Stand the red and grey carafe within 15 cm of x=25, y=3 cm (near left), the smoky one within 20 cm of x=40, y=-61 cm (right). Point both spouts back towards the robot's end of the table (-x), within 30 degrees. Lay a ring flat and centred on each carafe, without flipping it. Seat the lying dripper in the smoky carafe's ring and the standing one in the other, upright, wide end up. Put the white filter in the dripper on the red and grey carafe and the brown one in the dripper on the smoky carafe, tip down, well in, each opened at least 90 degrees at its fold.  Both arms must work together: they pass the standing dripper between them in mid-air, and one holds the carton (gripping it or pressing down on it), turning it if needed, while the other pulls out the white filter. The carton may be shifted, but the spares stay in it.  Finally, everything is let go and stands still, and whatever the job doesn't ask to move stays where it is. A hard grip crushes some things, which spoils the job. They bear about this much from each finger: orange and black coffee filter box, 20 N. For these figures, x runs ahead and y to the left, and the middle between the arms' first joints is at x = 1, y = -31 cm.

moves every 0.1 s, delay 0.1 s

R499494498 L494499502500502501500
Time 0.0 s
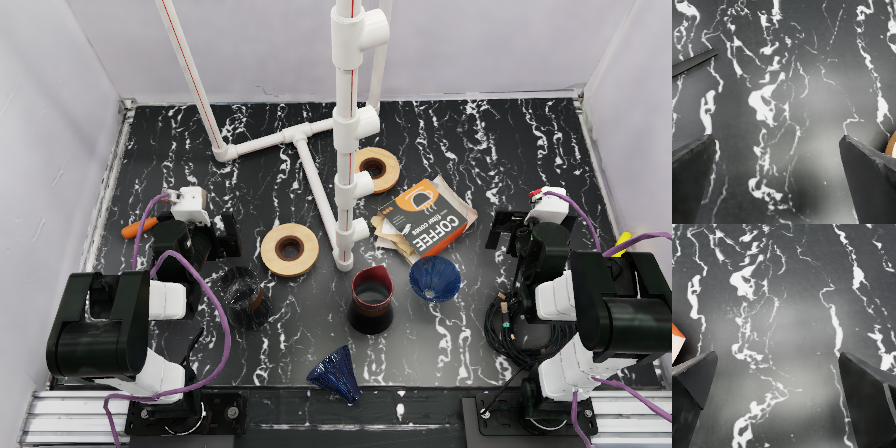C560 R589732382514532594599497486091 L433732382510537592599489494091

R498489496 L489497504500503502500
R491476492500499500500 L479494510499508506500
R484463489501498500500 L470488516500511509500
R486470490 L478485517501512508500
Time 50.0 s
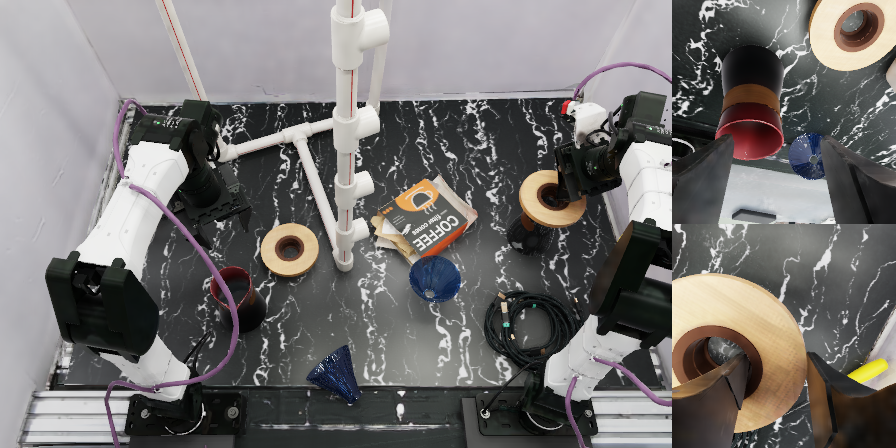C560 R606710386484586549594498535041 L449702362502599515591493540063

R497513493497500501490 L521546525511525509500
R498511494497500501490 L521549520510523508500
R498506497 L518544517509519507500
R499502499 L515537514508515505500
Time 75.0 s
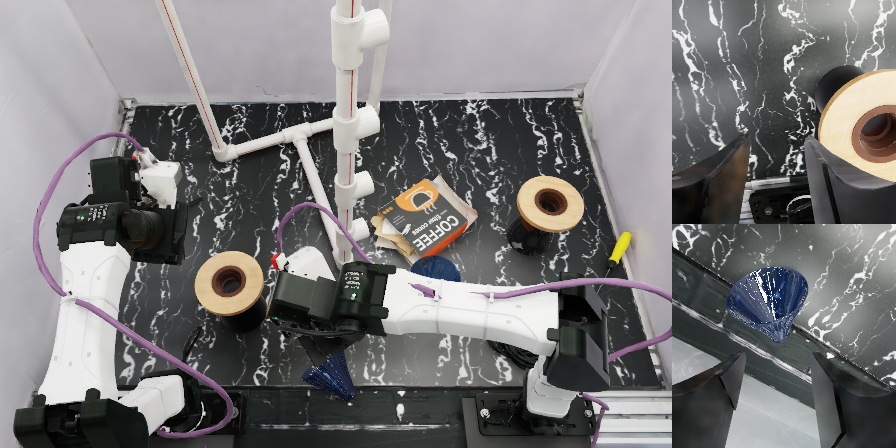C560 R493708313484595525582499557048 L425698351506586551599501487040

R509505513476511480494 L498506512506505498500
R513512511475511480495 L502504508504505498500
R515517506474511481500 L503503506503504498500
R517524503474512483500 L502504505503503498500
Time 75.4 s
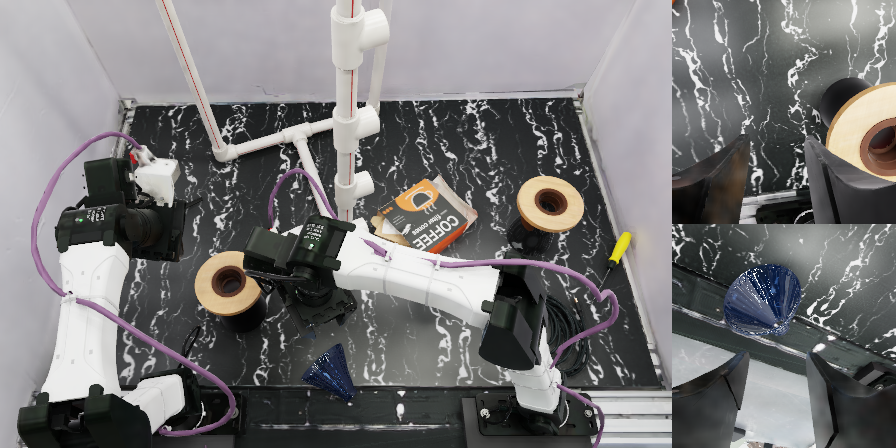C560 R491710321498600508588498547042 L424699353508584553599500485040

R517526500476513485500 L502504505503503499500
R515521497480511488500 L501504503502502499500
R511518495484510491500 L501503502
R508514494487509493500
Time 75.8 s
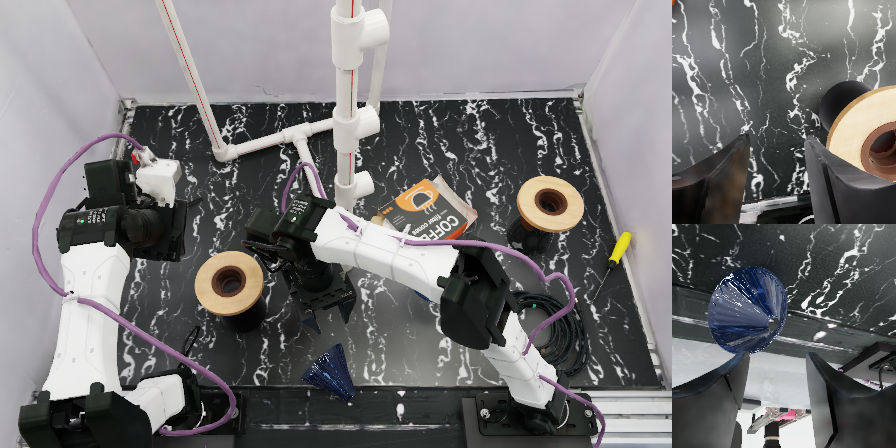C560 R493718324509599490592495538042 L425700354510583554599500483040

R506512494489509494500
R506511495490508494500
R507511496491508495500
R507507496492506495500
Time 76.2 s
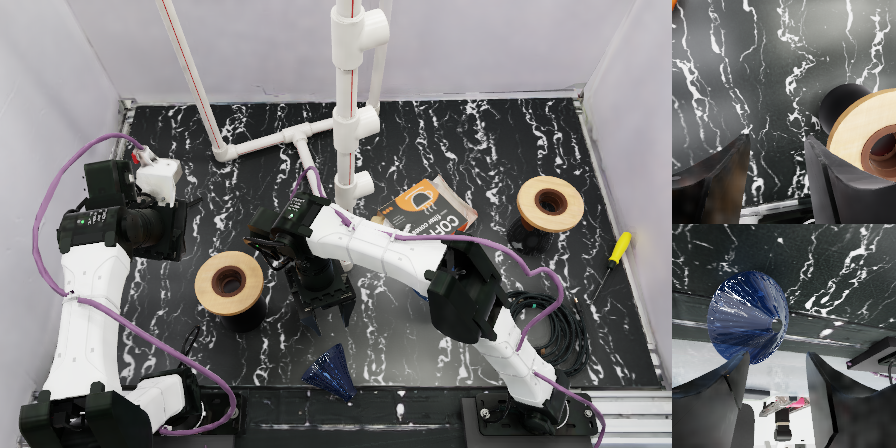C560 R493722325511598484594495534042 L425700355510583555599500483040

R507507495493506495500
R507509495492506495500
R506511495492507495500
R507510495493506495500
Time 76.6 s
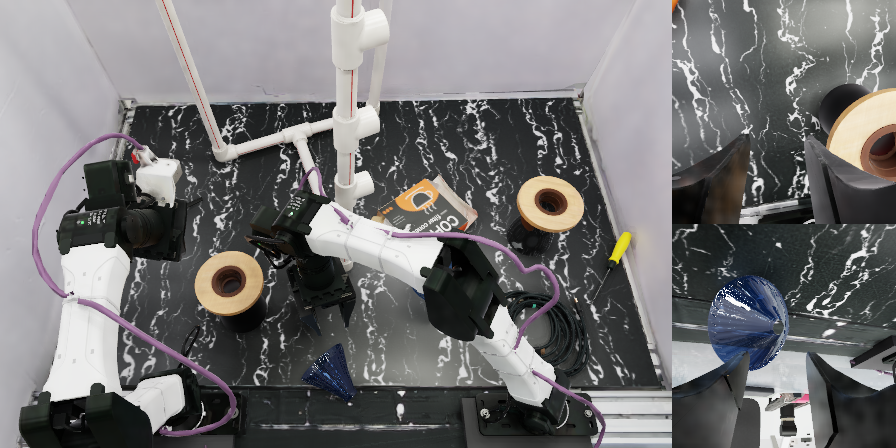C560 R493723325511597481595496531042 L425700355510583556599500483040

R507508495494505495500
R507506495495504496500
R506505494495504496500
R506506494495504496500
R507506494495503496500
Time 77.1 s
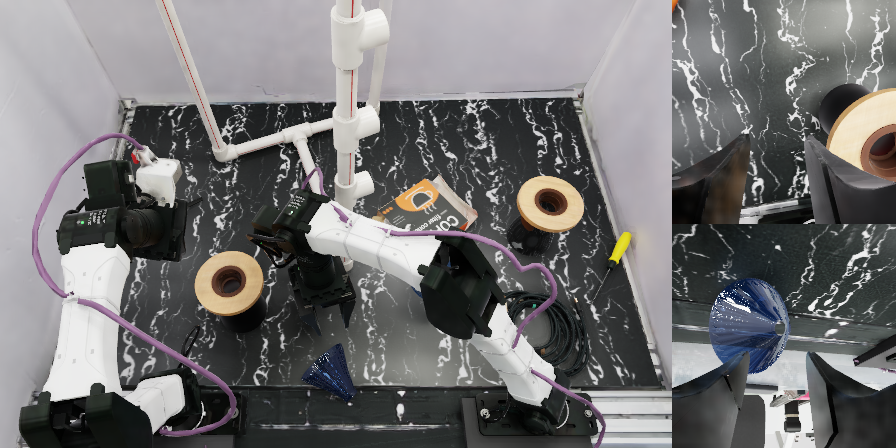C560 R493724325511597479595496530042 L425700355510583556599500483040

R507505495495503496500
R507505496496502496500
R505502497498501497500
R504500497
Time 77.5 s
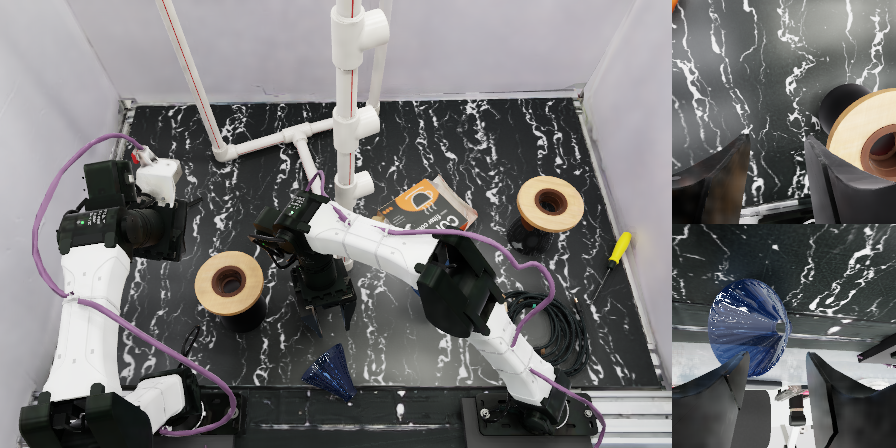C560 R494726324512596476596495527042 L425700355510583556599500483040

R503498497
R503498498
R502498498
R501498499
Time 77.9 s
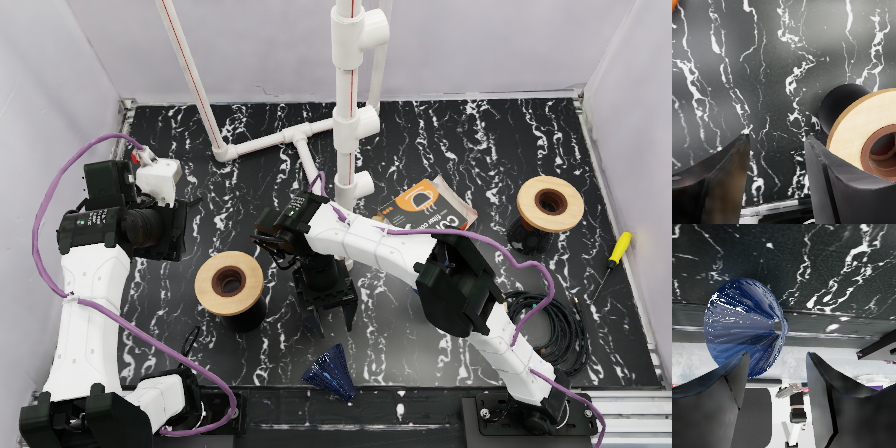C560 R495726324514596475596493527042 L425700355510583555599500483040

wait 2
R499498500
R499498500
R499498501
R499498501
R499498501
R499498500
R499499500
R499498500
R499498501
R499499501
R500502498
R502506496500501501500
R504512491
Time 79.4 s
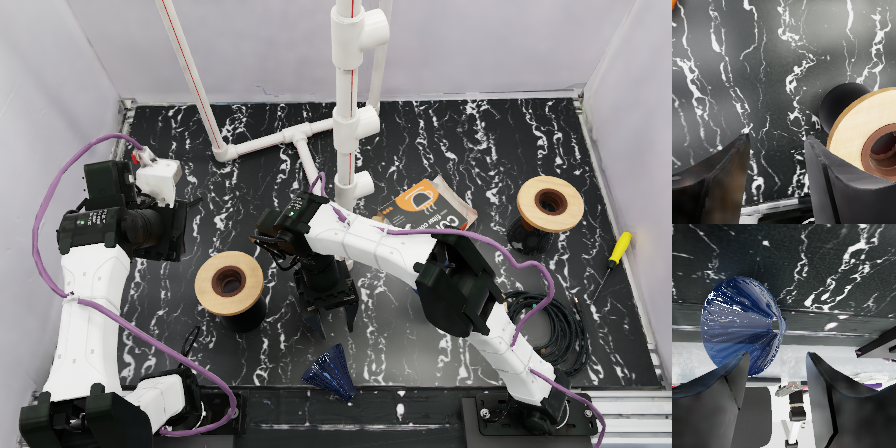C560 R496726323515595474596492527042 L425700354510583555599500483040

R503515489
R499513490503501503500
R496508494503502504500
R494506496503502505500
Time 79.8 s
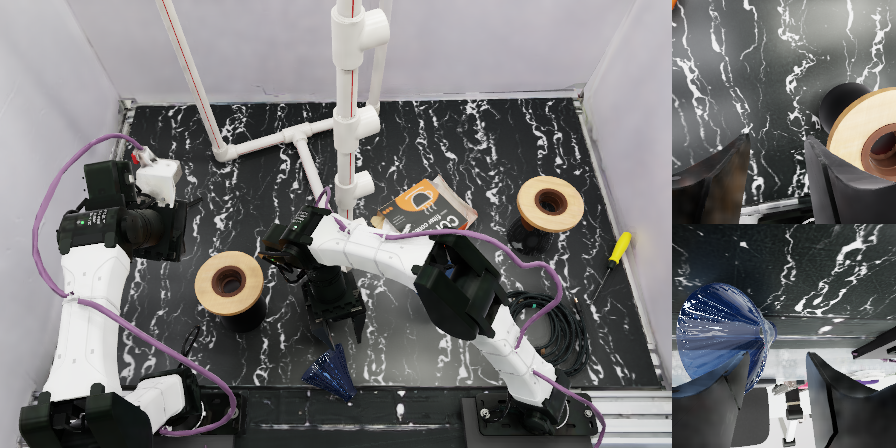C560 R499731319518595473596490528042 L425700354510583555599500483040

R494506497503502505500
R495506496502502504500
R495506495502502504500
R494506495502501503500
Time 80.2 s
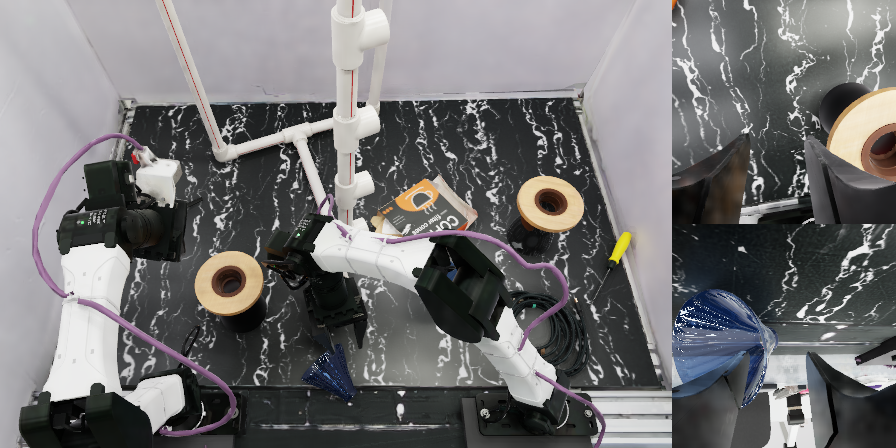C560 R500734318517595474596491527042 L425700354510583555599500483040

R495505495502502503500
R494504496502501504500
R495502498502502504500
R495500499502502504500
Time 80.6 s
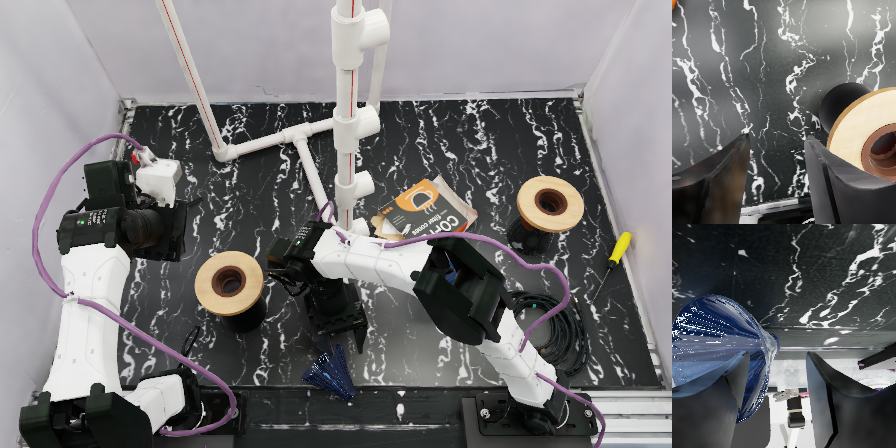C560 R500736316517595474596490527042 L425700354510583555599500483040

R494498500502502504500
R494497500501501503500
R495498500501501503500
R495498500
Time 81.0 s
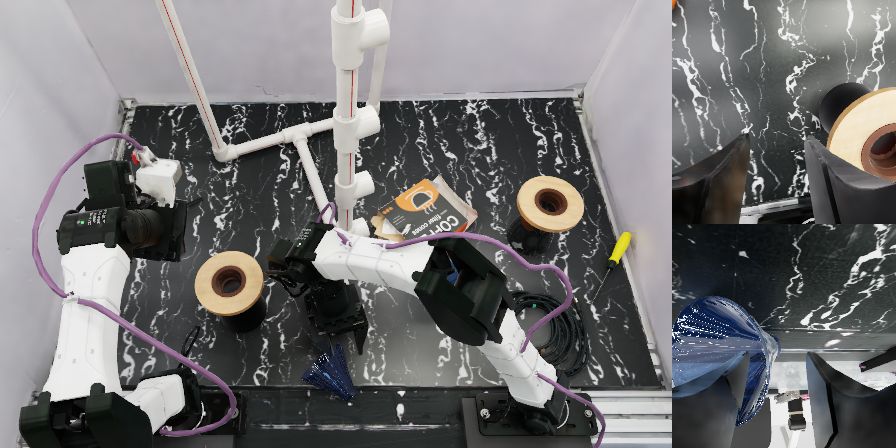C560 R500736316516595474596491527042 L425700354510583555599500483040

R495498500
R497498500
hold
hold
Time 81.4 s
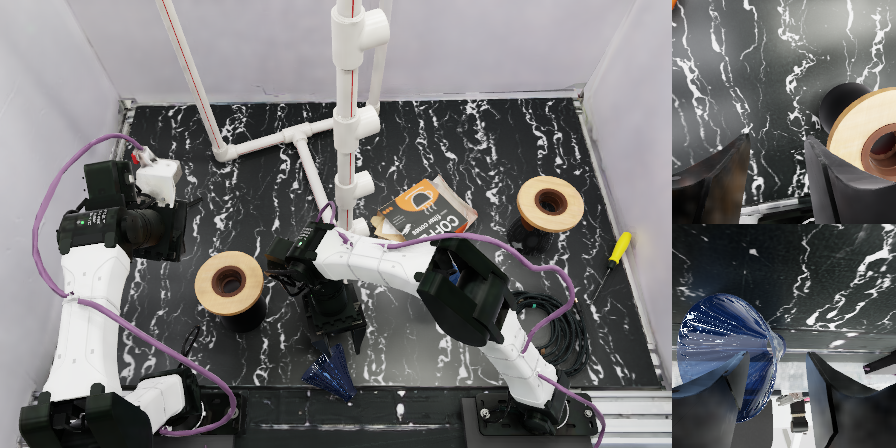C560 R498735317513596475596494526042 L425700354510583555599500483040

hold
R501501500500500499460
R501501500500500499460
R501501500500500499471
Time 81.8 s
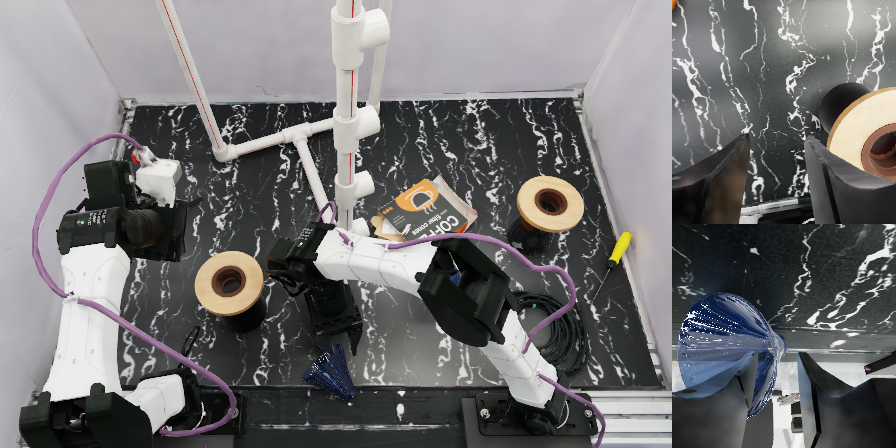C560 R498735316513596475596494526017 L425700354510583555599500483040

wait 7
R501496500
R501492500
R501481499
R501470498
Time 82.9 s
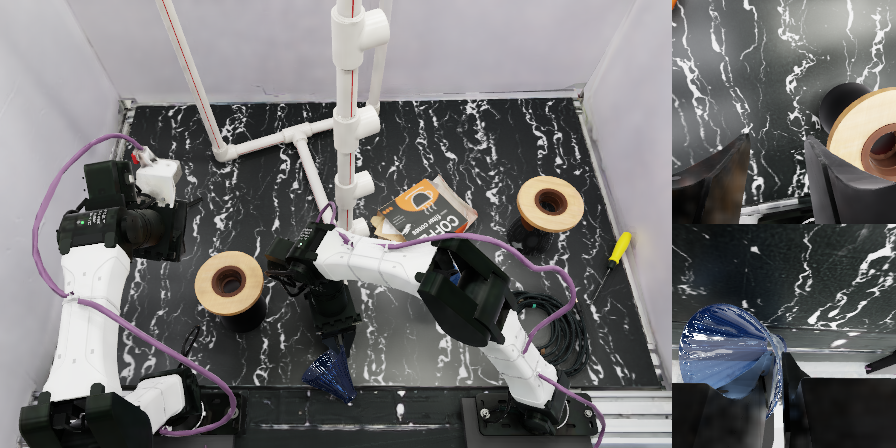C560 R499735316513596475596493526005 L425700354510583555599500483040

R505457493504501501496
R510448487507502501496
R523443481512505502496
R534442477515508502496
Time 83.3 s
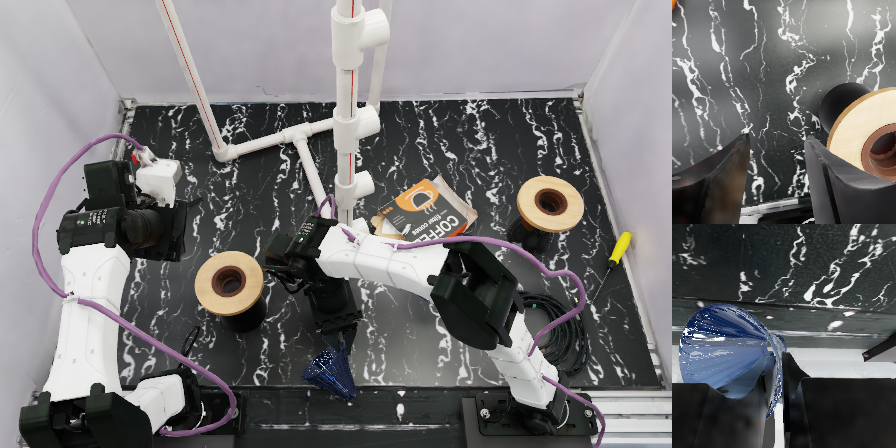C560 R499723314511597480597494524005 L425700354510583555599500483040

R549450486518512502496
R554457499519515501496
R550468514518516501496
R544476524516516501496
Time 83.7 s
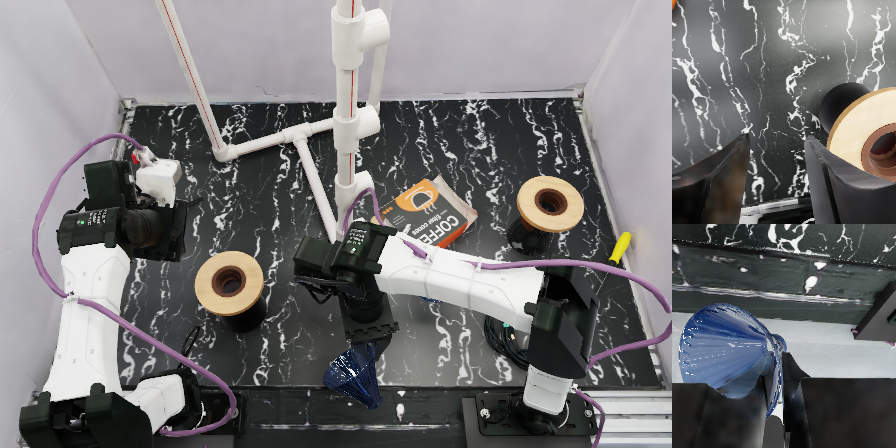C560 R514707309505600496599496514005 L425700354510583555599500483040

R541483530515515501496
R528492524511511499496
R527491524510509500496
R527489526510509501496
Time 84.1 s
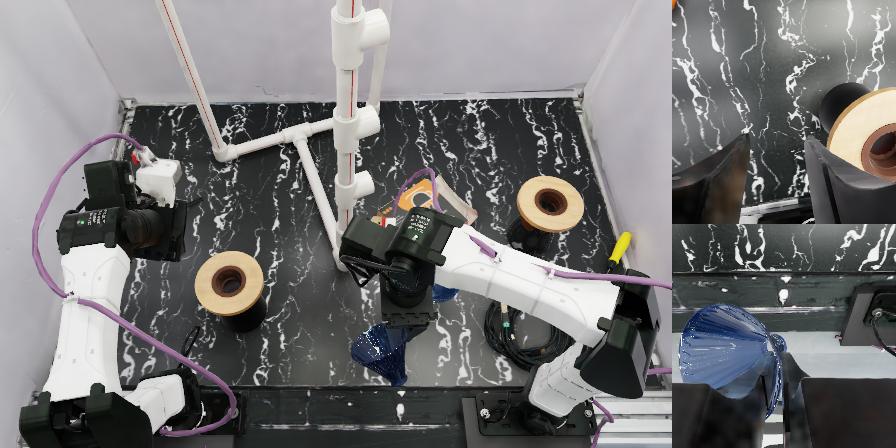C560 R523702315503600506600497502005 L425700354510583555599500483040

R534488532511511502496
R528489527510508501496
R528488526511507501496
R528490527510506500496
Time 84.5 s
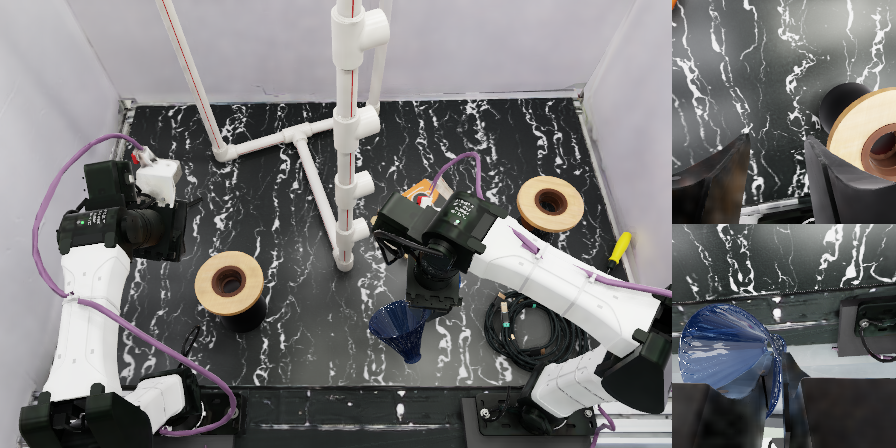C560 R531698322501599514599500489005 L425700354510583555599500483040

R533489532511508501496
R528491528510506500496
R527490528511505501496
R527490528511505500496
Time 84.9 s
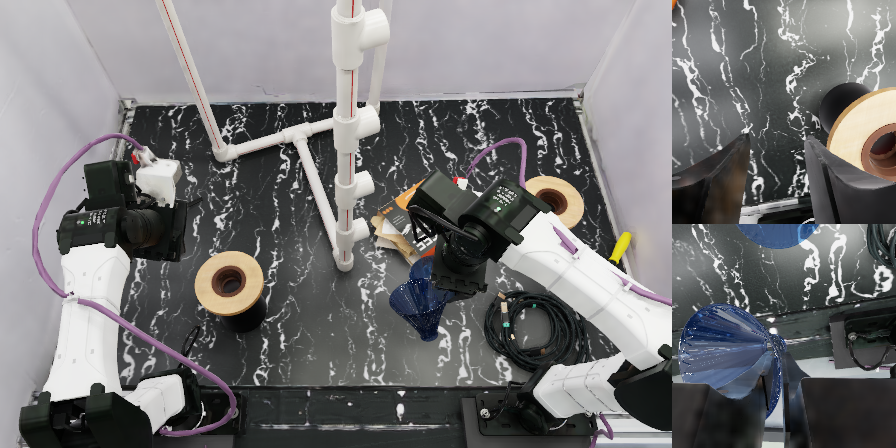C560 R541694329501598522598504479005 L425700354510583555599500483040

R532489534512507501496
R525491530512506501496
R524490531513505501496
R524489533514505501496
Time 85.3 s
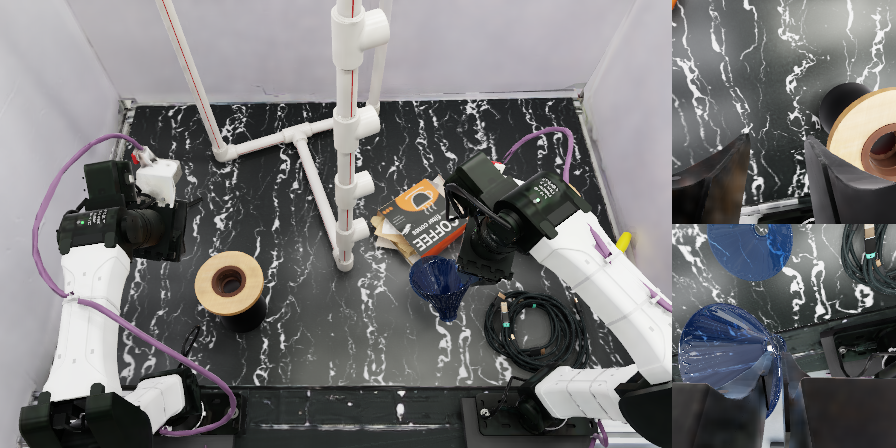C560 R551691334502596528595507469005 L425700354510583555599500483040

R529487540515507502496
R523489536513506501496
R523488535514505501496
R523487536515505501496
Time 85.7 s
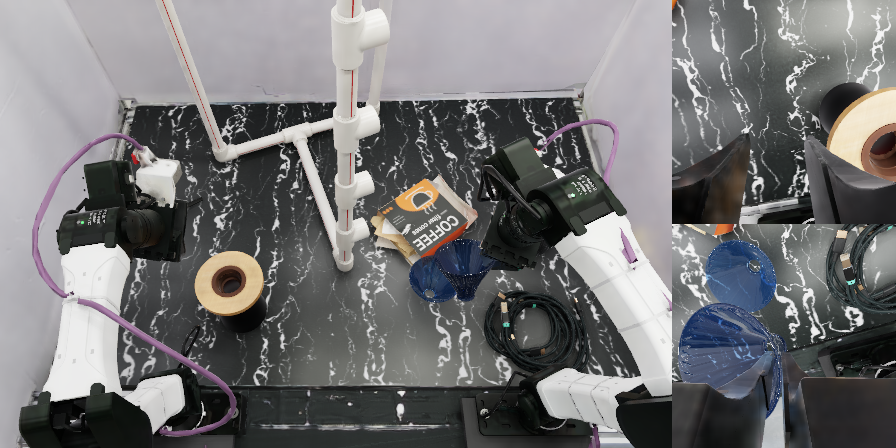C560 R559688340504594535591510461005 L425700354510583555599500483040

R529484542517507502496
R523486536515506502496
R522486537516505502496
R523486538516504502496
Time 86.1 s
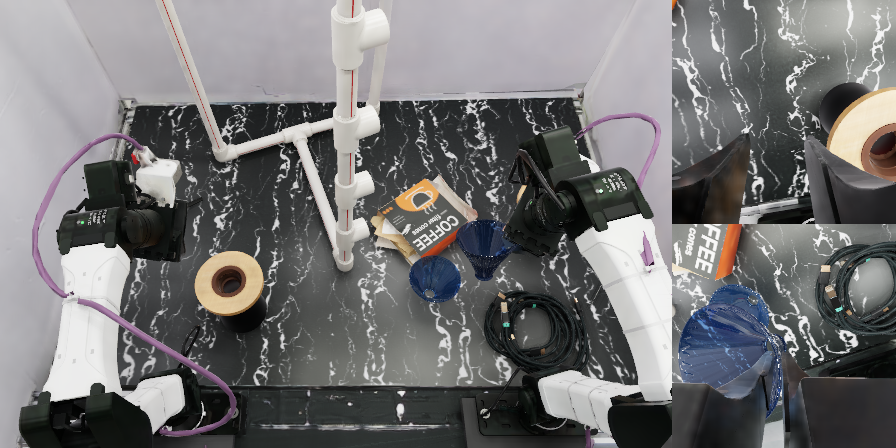C560 R568686347508591542587514453005 L425700354510583555599500483040

R530484543518507502496
R525486537516505501496
R524487538516504501496
R526487539517504501496
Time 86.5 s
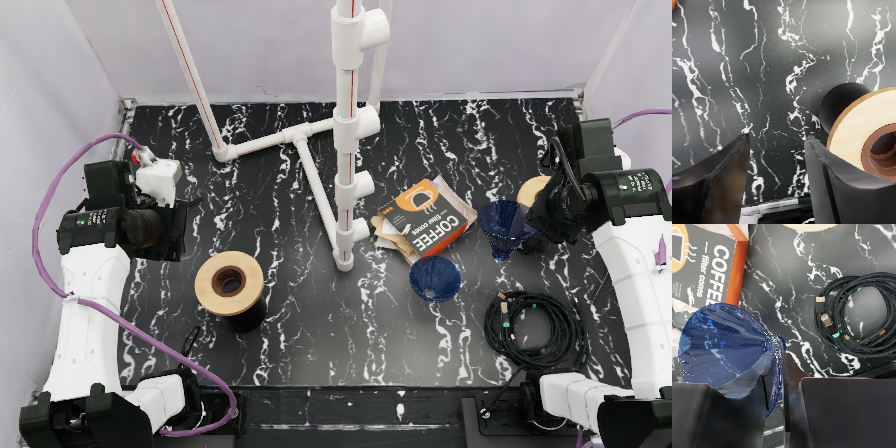C560 R577684353511587548582520446005 L425700354510583555599500483040

R533486543518507502496
R528487538516505501496
R527489540517504500496
R529493542517504500496
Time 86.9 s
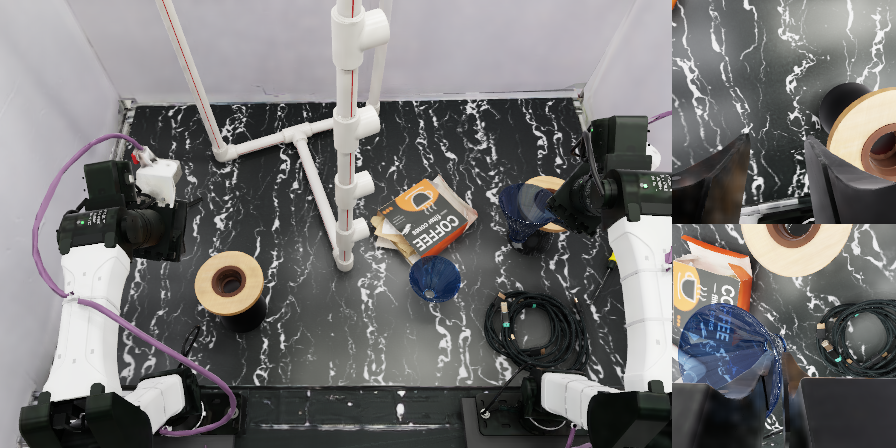C560 R586682359514582555575527440005 L425700354510583555599500483040

R535495544517506500496
R532493540515505499496
R527493539515503498496
R523493537514501498496
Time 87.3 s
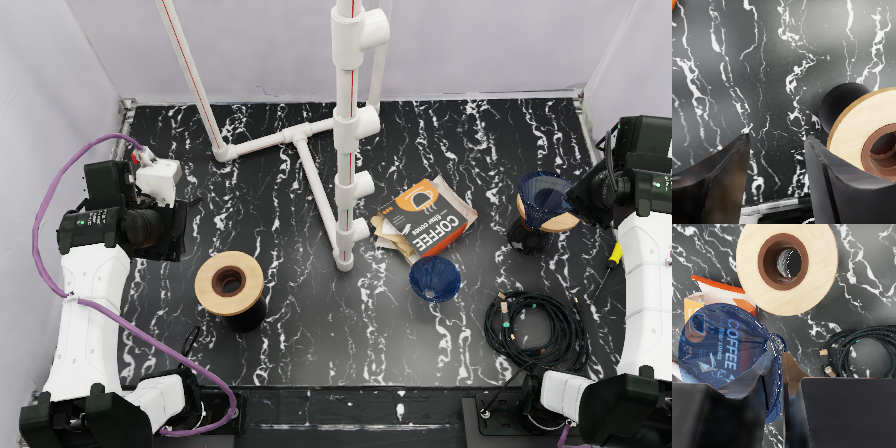C560 R595683364519579559569532436005 L425700354510583555599500483040

R523495534513502498496
R523495532512502497496
R520494530512501497496
R517493528511500497496
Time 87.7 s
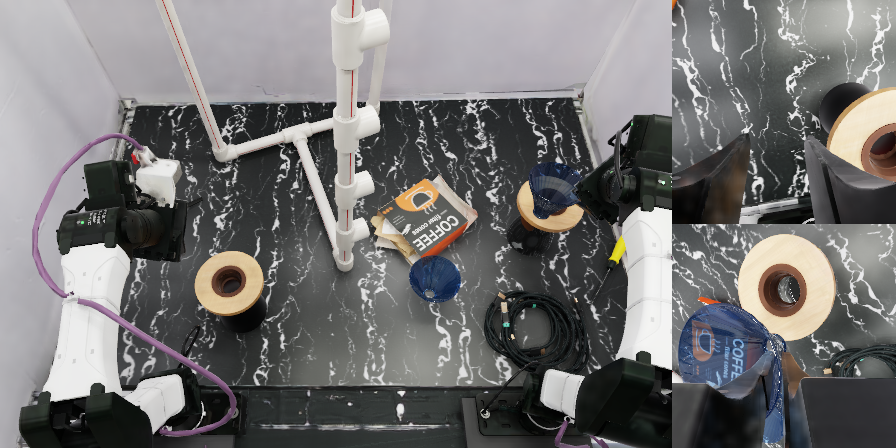C560 R600685368520576561567535434005 L425700354510583555599500483040

R517492526511500497496
R516493526510500497496
R516495525510500497496
R516495524510501497496
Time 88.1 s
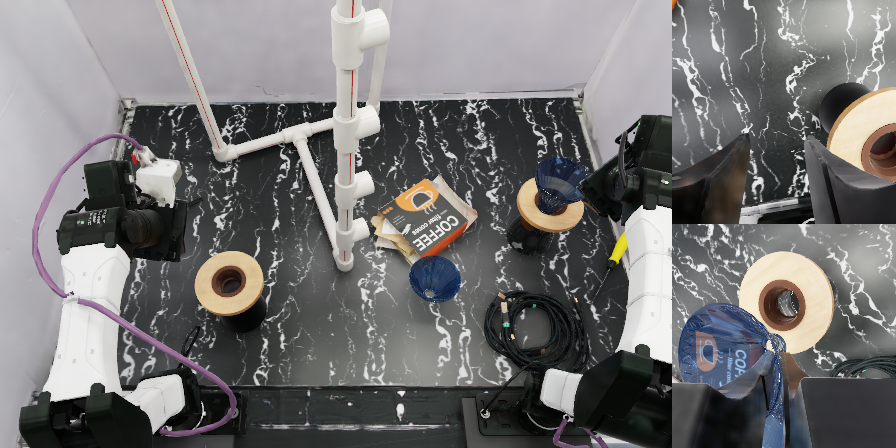C560 R602685370521575563565537434005 L425700354510583555599500483040

R515494523509500497496
R512492522509500496496
R510491521509499496496
R509490520509499496496
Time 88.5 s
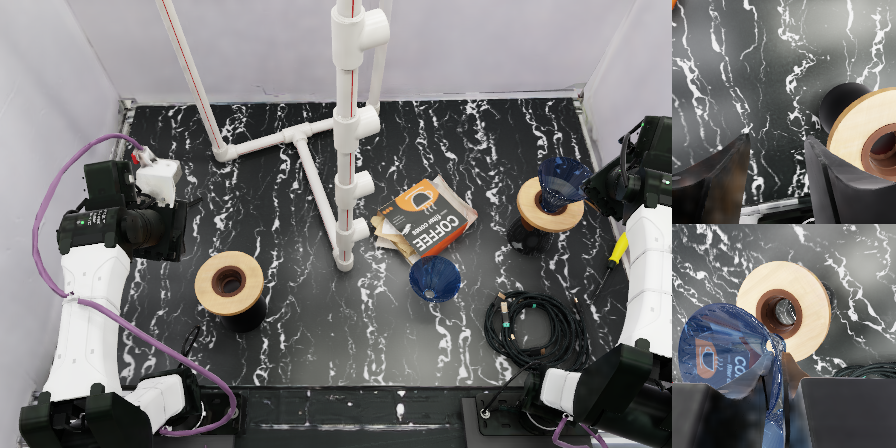C560 R604686371522574563564538433005 L425700354510583555599500483040

R508491519508499497496
R508491519508499497496
R507492517507499497496
R507492515507499497496
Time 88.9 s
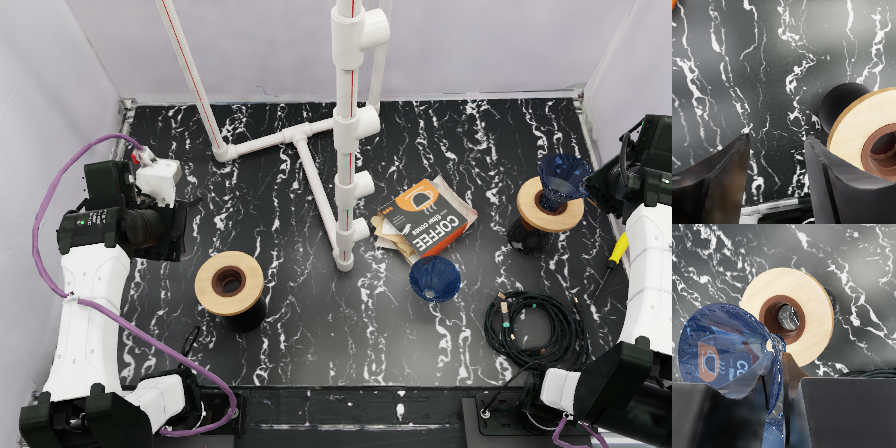C560 R605686372523573565565538434005 L425700354510583555599500483040

R505492511506499497496
R503493508505499498496
R502496504
hold
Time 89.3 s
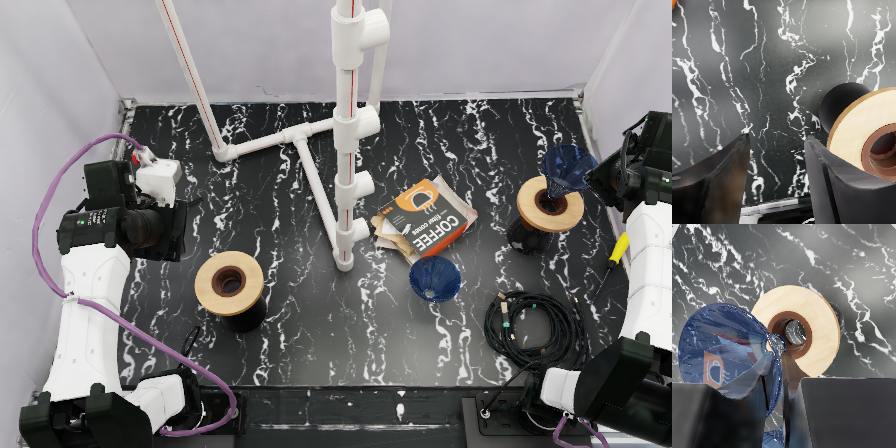C560 R606684376524569569566540437005 L425700354510583555599500483040

hold
hold
R499500498
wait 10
R500504499
R500507499499500500496
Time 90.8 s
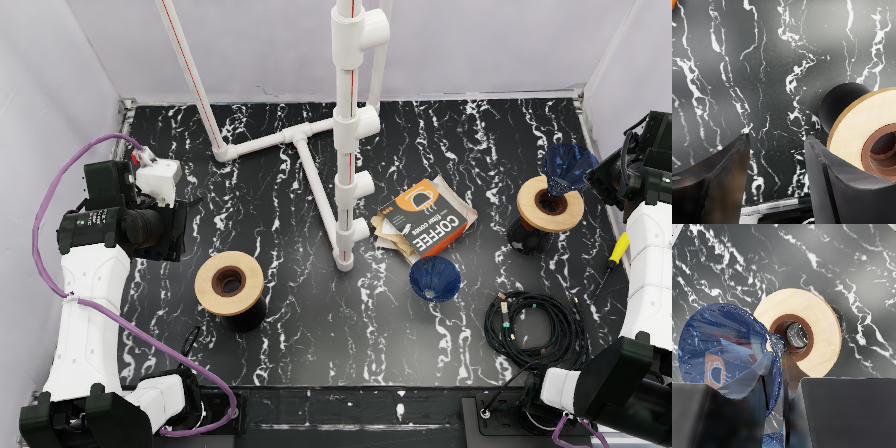C560 R606684376524569569566540437005 L425700354510583555599500483040

R501515499498500499496
R502521500
R503523501
R503519504502500497496
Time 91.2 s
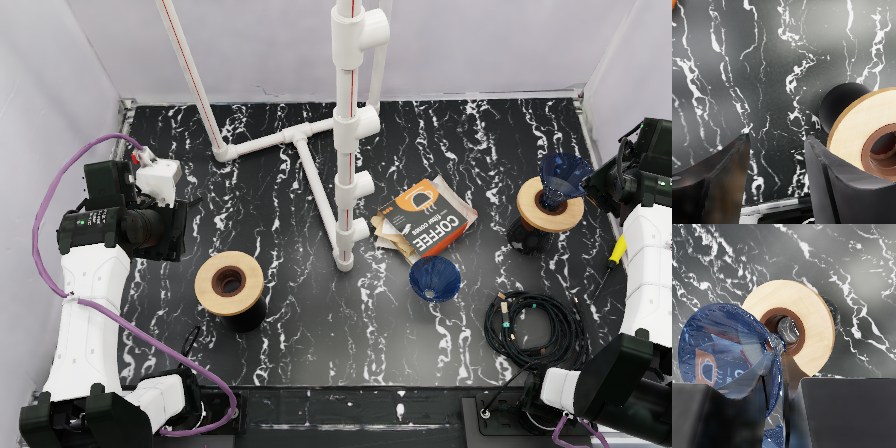C560 R606690374522572566566538435005 L425700354510583555599500483040

R504510506504500497496
R503510505503500497496
R503514504
R502516502
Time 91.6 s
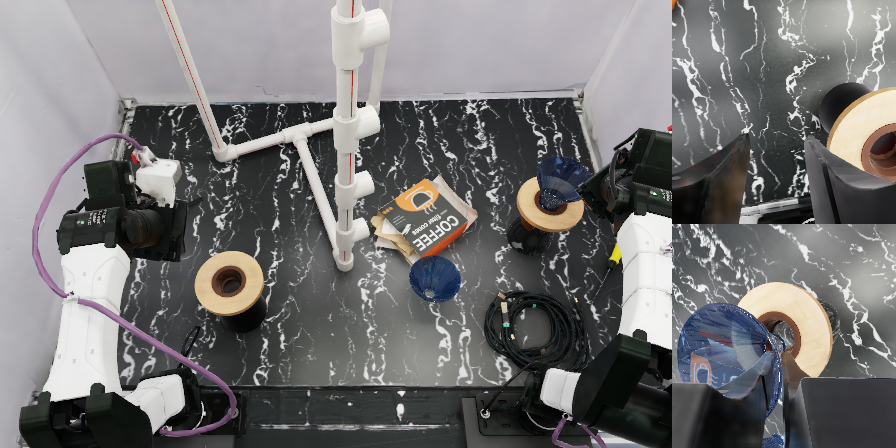C560 R606694375523570568566540437005 L425700354510583555599500483040

R502512502
R503507505
R503506506502500498496
R503504506502500498496
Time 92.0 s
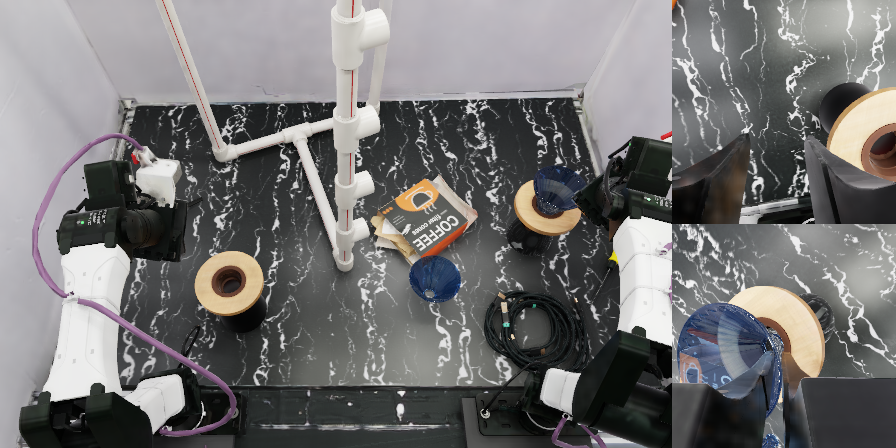C560 R606698374523571566566539436005 L425700354510583555599500483040

R503503506502500498496
R503503506502500498496
R503502505502500498496
R503502505
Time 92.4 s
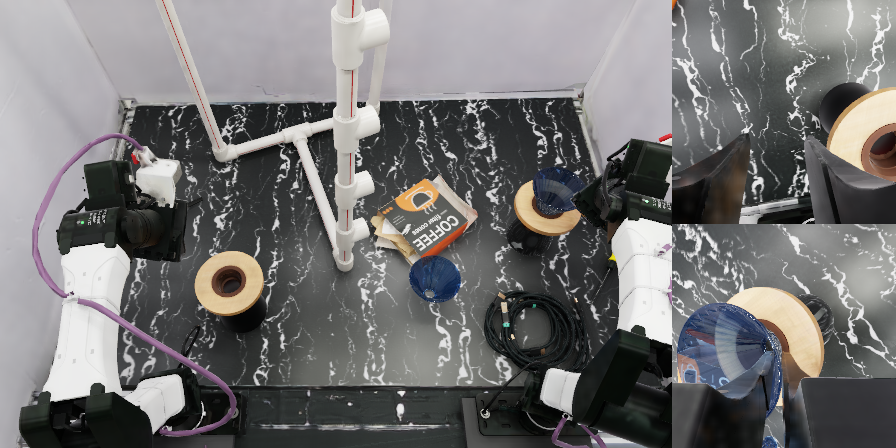C560 R606699374523571566566539436005 L425700354510583555599500483040

R503500505
R503500505
R502500505
R503500505
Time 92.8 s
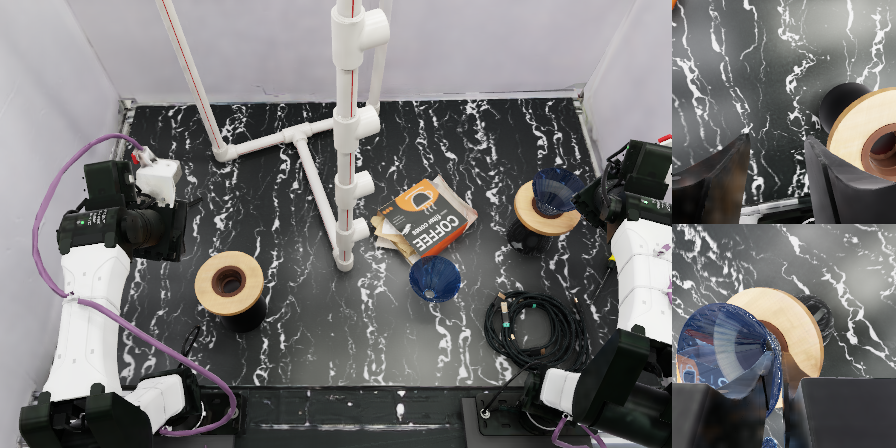C560 R606699374523571567566539436005 L425700354510583555599500483040

R502500504
R502499504
R502500503
R502500502
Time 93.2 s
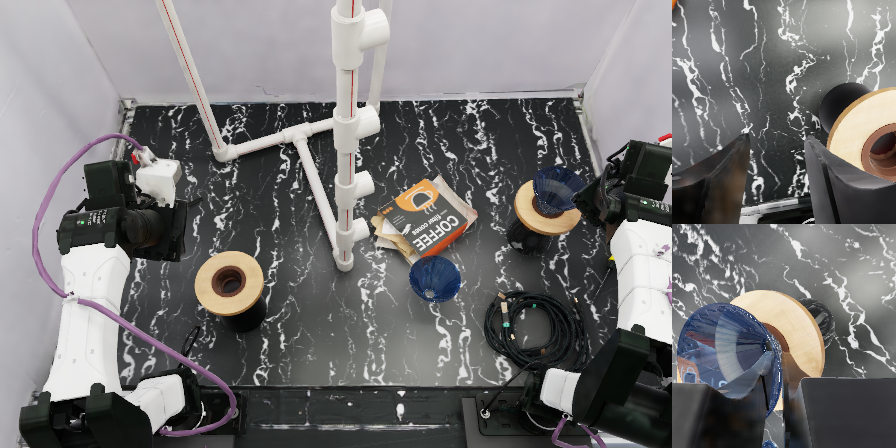C560 R606699375523570568567539437005 L425700354510583555599500483040

hold
hold
hold
hold
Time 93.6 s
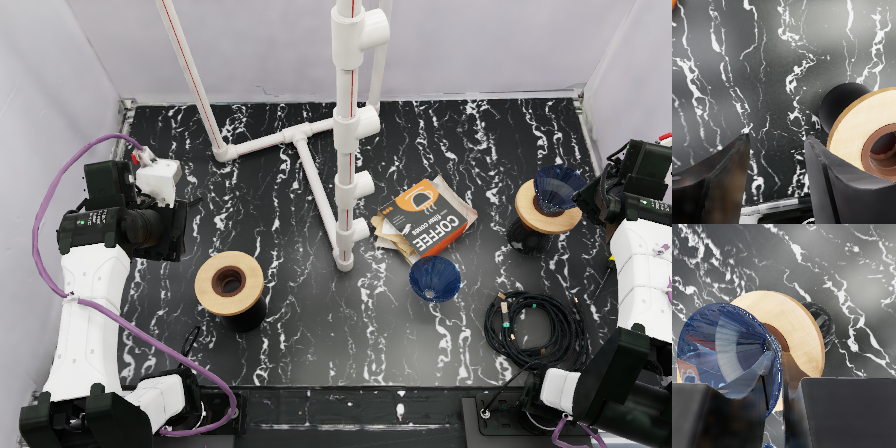C560 R607699375524569568567539437005 L425700354510583555599500483040

R500500499500500500518
R499500499500500500518
R499500499500500500516
R499501498
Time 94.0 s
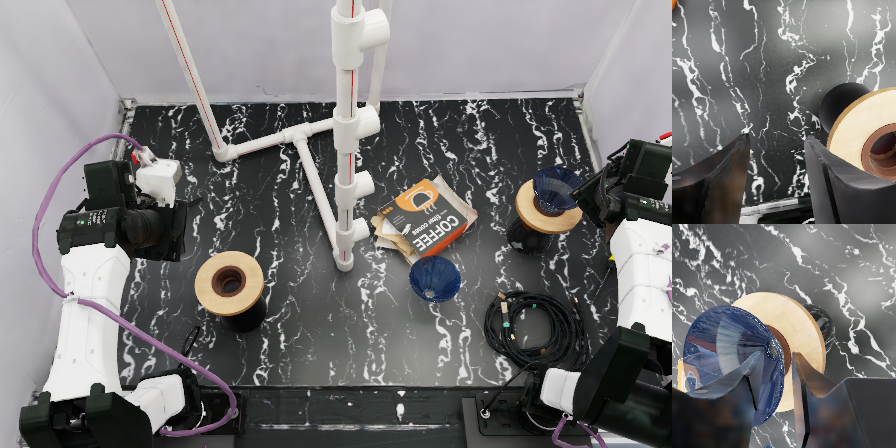C560 R607699376524569568567539437021 L425700354510583555599500483040

R499502497
R499502497
R499502497
R499502497
R499502497
R499502497
R499502497
R499502497
R498502498
R499501498
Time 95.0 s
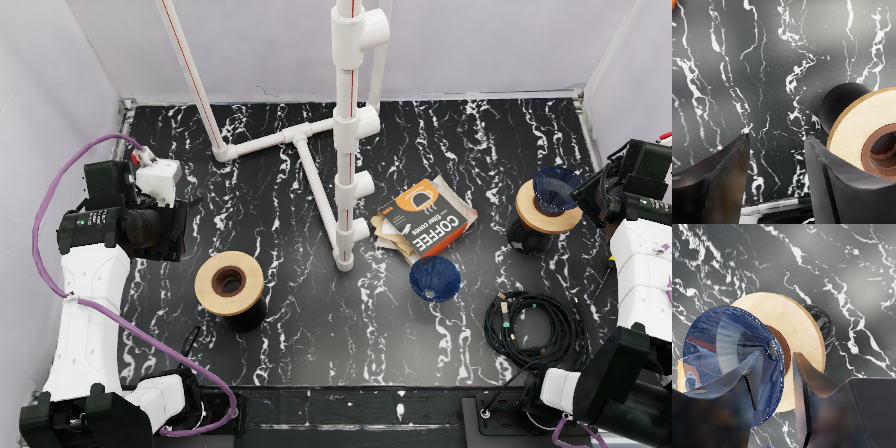C560 R607699375524569568567539437022 L425700354510583555599500483040

hold
hold
hold
hold
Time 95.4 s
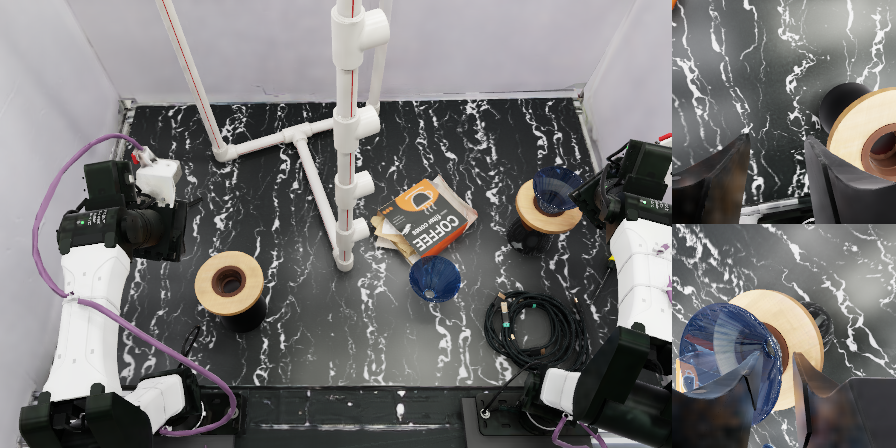C560 R607699375524570568567539436022 L425700354510583555599500483040

R499496498
R498494496
R496488490
R494484485
R490477479500499500500
R487471475500498500500
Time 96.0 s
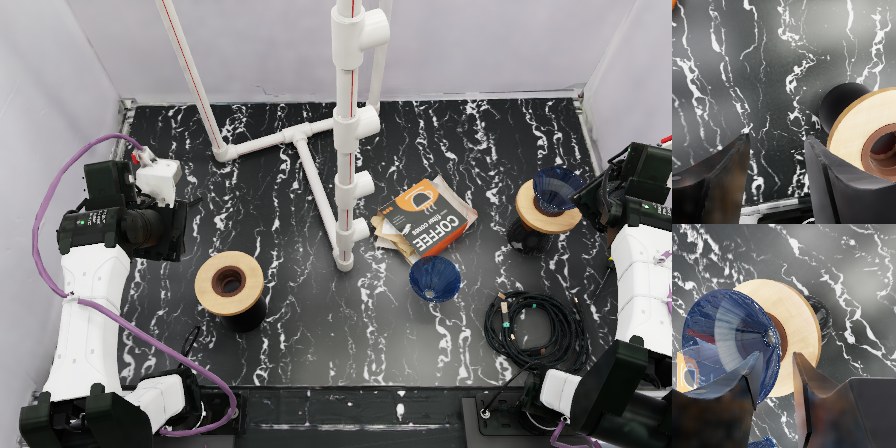C560 R605696371524570568567539436022 L425700354510583555599500483040

R479471473500493500500
R472471473500489500500
R463482475499483501505
R457492477497479502505
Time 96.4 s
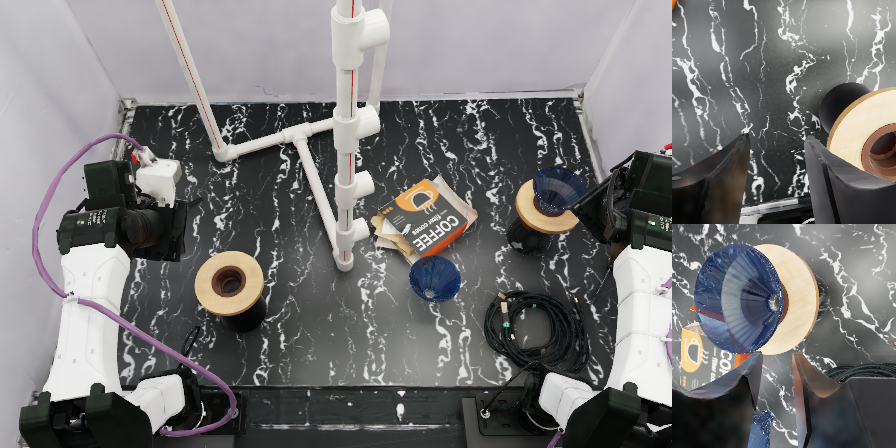C560 R600690363522569569570538439022 L425700354510583555599500483040

R465498485497482502500
R465508488496482502506
R465517489495481502506
R468519490495483502505
